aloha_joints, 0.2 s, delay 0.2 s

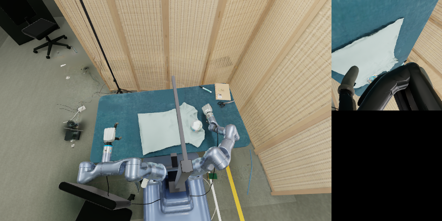R joints 39 -93 23 -54 -51 33 -63, 522 -381 32, 0 1 -100, 98 22 0, 44, tips -36 94 117, -51 134 133, -52 85 92, -53 85 63, -65 89 49. L joints -6 -66 -5 -90 90 88 1, 335 398 223, 51 -55 -65, 82 9 57, 98, tips 13 66 142, 22 150 146, 33 71 96, 41 79 75, 56 80 64. Camera -157 47 1321, 50 -2 -86, -9 -100 -3
[-0.099, -1.148, -0.082, -1.567, 1.569, 1.532, 0.022, 1.00, 0.013, 0.066, 0.142, 0.022, 0.150, 0.146, 0.033, 0.071, 0.096, 0.041, 0.079, 0.075, 0.056, 0.080, 0.064, 0.686, -1.626, 0.405, -0.935, -0.888, 0.581, -1.107, 0.44, -0.036, 0.094, 0.117, -0.051, 0.134, 0.133, -0.052, 0.085, 0.092, -0.053, 0.085, 0.063, -0.065, 0.089, 0.049]

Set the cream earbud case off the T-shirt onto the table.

[-0.099, -1.148, -0.082, -1.567, 1.569, 1.532, 0.022, 1.00, 0.013, 0.066, 0.142, 0.022, 0.150, 0.146, 0.033, 0.071, 0.096, 0.041, 0.079, 0.075, 0.056, 0.080, 0.064, 0.688, -1.682, 0.403, -0.843, -0.948, 0.571, -1.044, 0.25, -0.036, 0.094, 0.117, -0.051, 0.134, 0.133, -0.052, 0.085, 0.092, -0.053, 0.085, 0.063, -0.065, 0.089, 0.049]
